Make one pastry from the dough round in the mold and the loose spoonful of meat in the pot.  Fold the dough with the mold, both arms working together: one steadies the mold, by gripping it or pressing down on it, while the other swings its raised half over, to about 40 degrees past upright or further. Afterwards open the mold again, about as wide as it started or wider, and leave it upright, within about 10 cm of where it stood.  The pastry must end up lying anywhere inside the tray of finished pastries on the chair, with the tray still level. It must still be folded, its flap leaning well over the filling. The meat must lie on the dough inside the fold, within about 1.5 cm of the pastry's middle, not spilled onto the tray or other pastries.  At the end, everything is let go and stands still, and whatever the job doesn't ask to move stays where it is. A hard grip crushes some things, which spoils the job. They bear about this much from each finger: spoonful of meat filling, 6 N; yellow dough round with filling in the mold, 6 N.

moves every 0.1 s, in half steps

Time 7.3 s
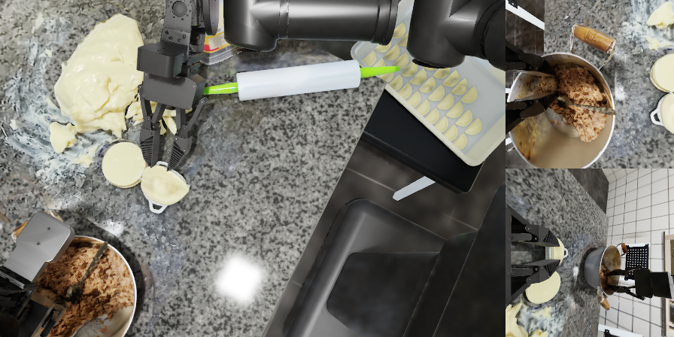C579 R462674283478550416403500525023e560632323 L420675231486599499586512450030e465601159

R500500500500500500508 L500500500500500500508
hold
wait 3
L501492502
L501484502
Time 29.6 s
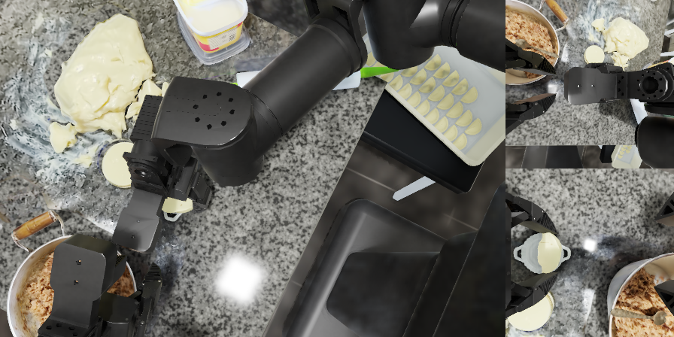C579 R466687270495598480403501525070e543622318 L459655244511589544597500475035e479622149

R502458511
R503442512
R501448512
R499462510
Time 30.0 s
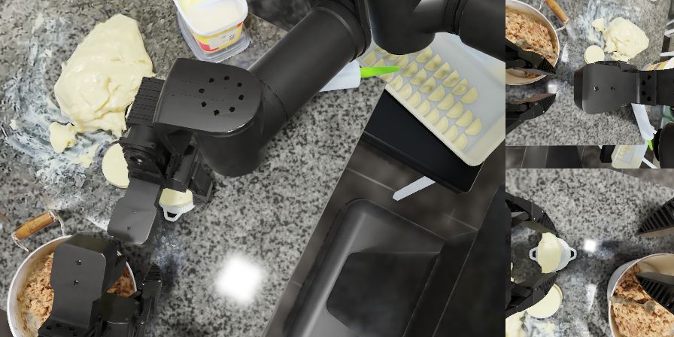C579 R467678272495598480403501525070e542619321 L459655244511589544597500475035e479622149

R499480506e496480512
R498490501e496484508
hold
hold
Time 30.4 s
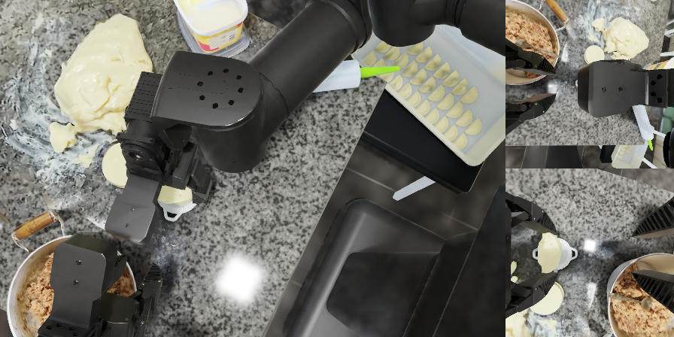C579 R467677273495598480403500525070e542617323 L459655244511589544597500475035e479622149

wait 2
R506494508
R513490513500498500500
R527478526500496500500
R538470532500494500500
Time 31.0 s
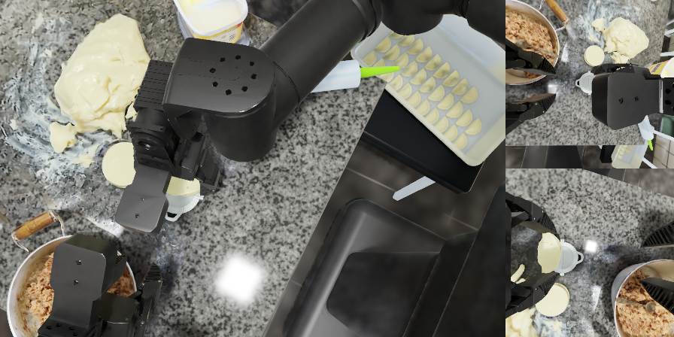C579 R471674277496598480403500523070e546615327 L459655244511589544597500475035e479622149

R544466541
R549468542500496500500e543468551
R547472538e541466547
R547478541
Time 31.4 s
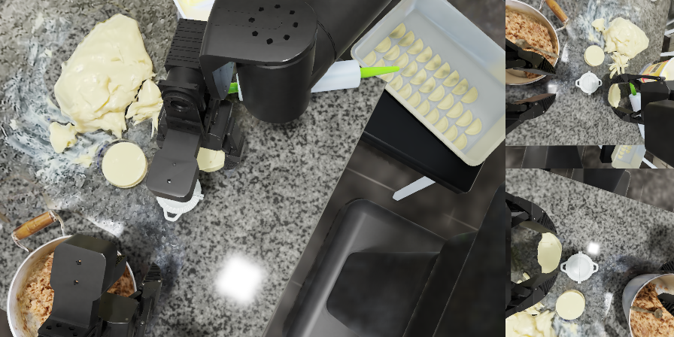C579 R480668285496598480402501522070e554610336 L459655244511589544597500475035e479622149

R553486539503500501500
R557486542502502499500
R559490538502506499500
R560494539502508499500
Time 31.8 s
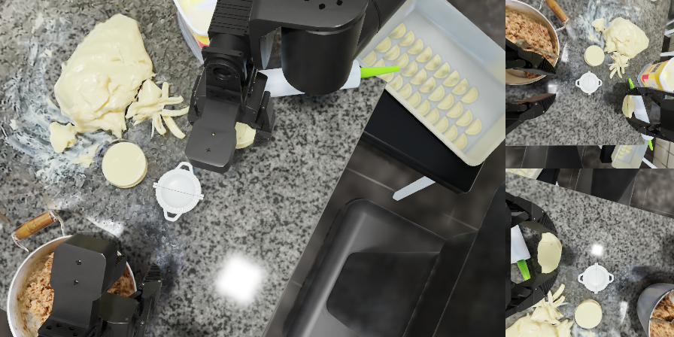C579 R492666294496598482403501524070e565607343 L459655244511589544597500475035e479622149

R562498538502508499500e562478528
R535498524e537480519
R537498526502504499500
R550500532502506499500
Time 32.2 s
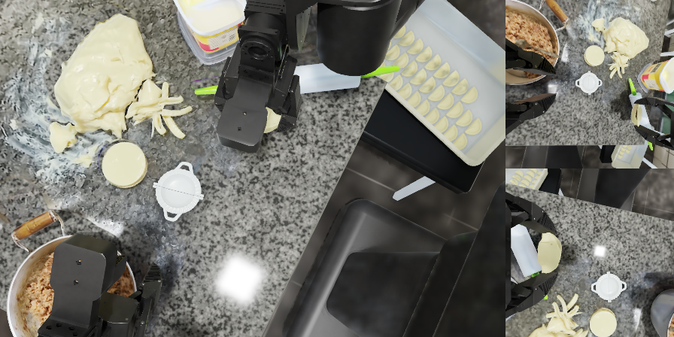C579 R501666300496598483404501529070e575604347 L459655244511589544597500475035e479622149

R562500543503508498500
R537498523
R535498524500506500500
R548500533500508500500
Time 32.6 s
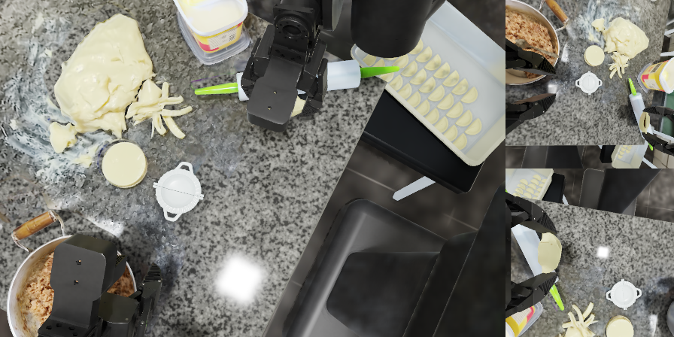C579 R511666307496599484406502533070e586601349 L459655244511589544597500475035e479622149

R562500543503510498500
R537498523
R536498522503504501500
R548500533501506502500
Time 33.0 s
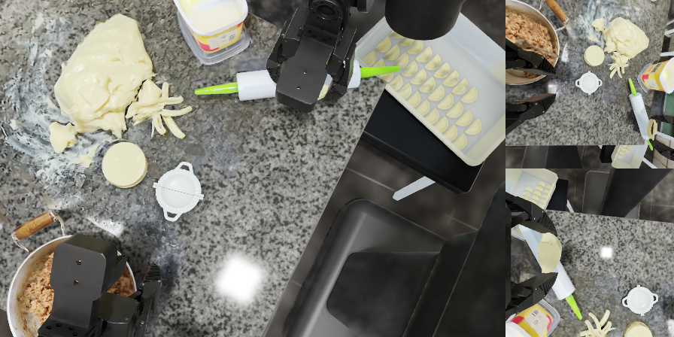C579 R520666313496599486407502538070e597596350 L459655244511589544597500475035e479622149

R562500543502508499500
R537498526502506499500
R535498524502506499500
R548500533502506499500
